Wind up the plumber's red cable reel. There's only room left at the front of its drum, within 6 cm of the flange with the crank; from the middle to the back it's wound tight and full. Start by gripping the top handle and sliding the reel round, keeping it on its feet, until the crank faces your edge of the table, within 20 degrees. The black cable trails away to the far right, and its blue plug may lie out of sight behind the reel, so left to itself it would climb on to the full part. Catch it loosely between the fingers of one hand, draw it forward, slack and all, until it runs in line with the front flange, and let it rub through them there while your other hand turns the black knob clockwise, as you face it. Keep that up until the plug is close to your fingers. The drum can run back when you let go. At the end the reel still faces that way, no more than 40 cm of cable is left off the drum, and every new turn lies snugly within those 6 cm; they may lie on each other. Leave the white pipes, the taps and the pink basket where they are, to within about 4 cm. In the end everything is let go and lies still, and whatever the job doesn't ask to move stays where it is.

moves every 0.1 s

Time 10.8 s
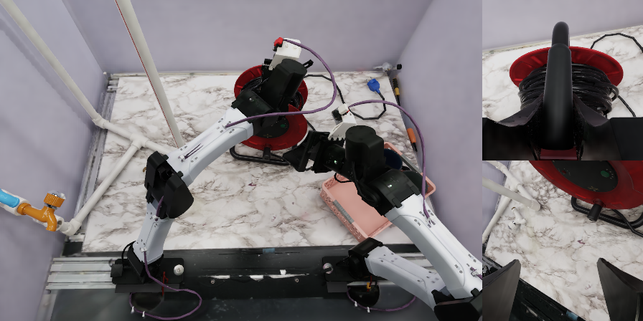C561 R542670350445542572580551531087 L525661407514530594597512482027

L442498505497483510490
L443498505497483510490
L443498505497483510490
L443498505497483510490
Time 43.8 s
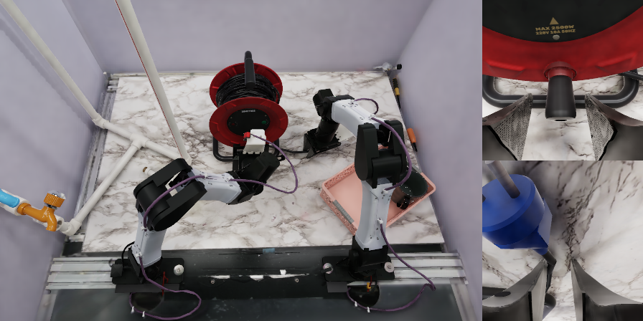C561 R565734387502600496532496405027 L508723383501534594600507496059

R499490502 L500491487502498499500
R499480503 L501486474502498499500
R500478503 L501486472
R501470505501501502500 L500487465
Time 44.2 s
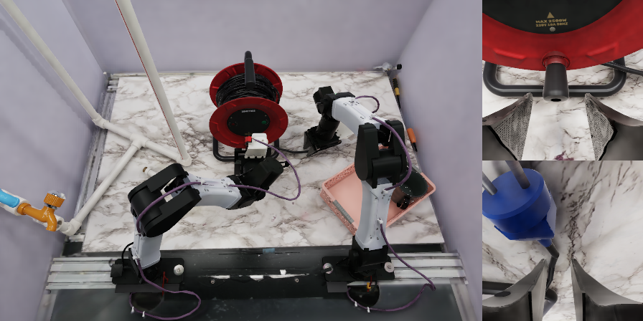C561 R565731388502600496532496405027 L511718377503532595600504496059

R503466504501502503500 L496491463
R502467503501502503500 L492498468499497502500
R505460506502506508520 L492497464499497503500
R507454506503510512520 L492496462499497503500
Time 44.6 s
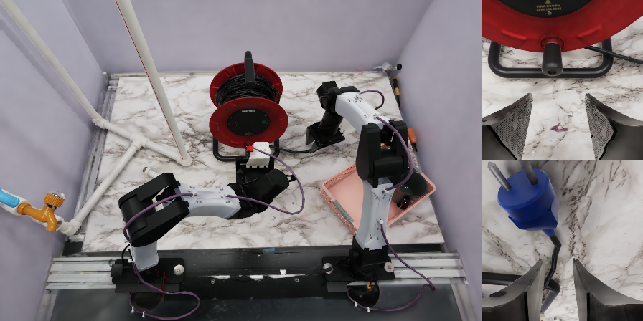C561 R567727389501600495530495405039 L512714367503531595600503496059

R506456505503510513515 L491498468499497503500
R506451507505512514517 L491501479500497503500
R502449507505512515517 L489504492500496503500
R501449508506512515512 L489506499500496504500
